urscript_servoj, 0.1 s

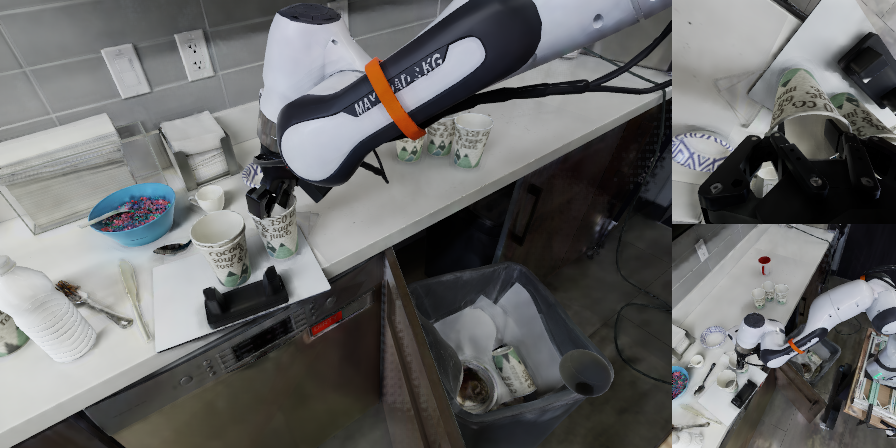R joints 26 29 3 -95 -2 146 1, 675 367 113, 31 17 -94, -47 88 0, 52. Camera 160 519 517, 67 -36 -65, -52 -85 -7
servoj([0.4542, 0.5115, 0.0484, -1.6629, -0.0395, 2.5473, 0.0188])
rq_move(104)

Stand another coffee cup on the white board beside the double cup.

servoj([0.4502, 0.5272, 0.0536, -1.6829, -0.0380, 2.6019, 0.0077])
rq_move(103)
